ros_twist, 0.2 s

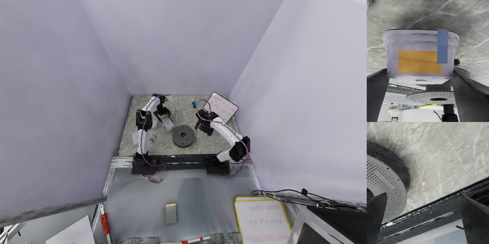R 218 -174 164, 25 -15 -96, -48 -88 1, 96. L 380 164 82, -15 -12 -98, 61 -79 0, 84. Camera -160 12 972, 50 -3 -87, 1 -100 3

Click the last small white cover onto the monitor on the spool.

right_twist: {linear: {x: 0.000, y: 0.000, z: 0.000}, angular: {x: 0.00, y: 0.00, z: 0.00}}
right_gripper: {position: 0.096}
left_twist: {linear: {x: -0.004, y: 0.001, z: -0.038}, angular: {x: 0.00, y: -0.05, z: -0.01}}
left_gripper: {position: 0.042}
